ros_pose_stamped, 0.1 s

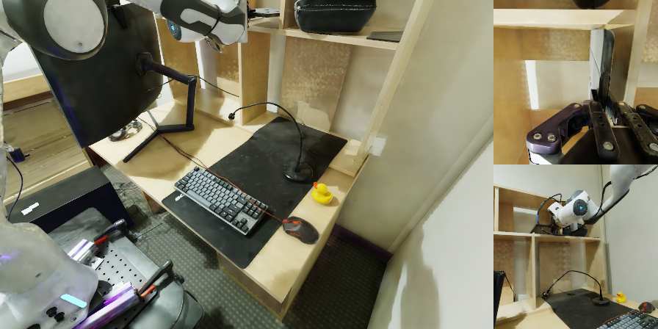R 876 59 532, 100 -5 0, 0 1 -100, 14. Camera 89 -492 630, 62 46 -64, 59 -81 -1
pose: {position: {x: 0.8756, y: 0.0593, z: 0.5324}, orientation: {x: -0.486, y: 0.513, z: -0.511, w: 0.489}}
gripper: {position: 0.0144}

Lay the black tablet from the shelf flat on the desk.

pose: {position: {x: 0.8678, y: 0.0616, z: 0.5321}, orientation: {x: -0.490, y: 0.511, z: -0.511, w: 0.488}}
gripper: {position: 0.0004}
